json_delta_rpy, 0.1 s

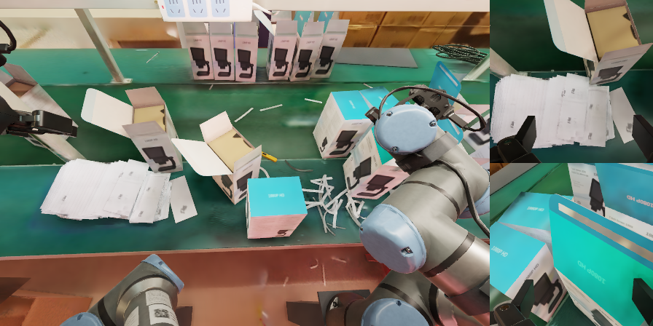R 445 -421 322, 54 -55 -63, -79 -59 -16, 87. L 371 375 419, 48 1 -88, 0 -100 -2, 88. Camera 73 2 755, 54 -4 -84, -4 -100 2

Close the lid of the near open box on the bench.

{"right": {"position": {"x": -5.7, "y": -12.4, "z": -6.5}, "rotation": {"roll": 2.4, "pitch": -1.4, "yaw": 5.5}, "grip": 1.00}}
